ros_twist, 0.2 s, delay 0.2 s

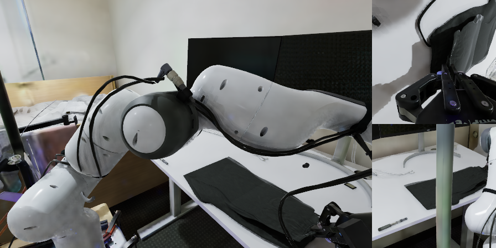R 487 -403 65, 18 65 -74, 5 74 67, 9. Camera 5 -478 500, 56 74 -37, 80 -60 0

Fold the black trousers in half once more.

twist: {linear: {x: 0.001, y: 0.002, z: -0.001}, angular: {x: -0.01, y: 0.03, z: 0.01}}
gripper: {position: 0.000}
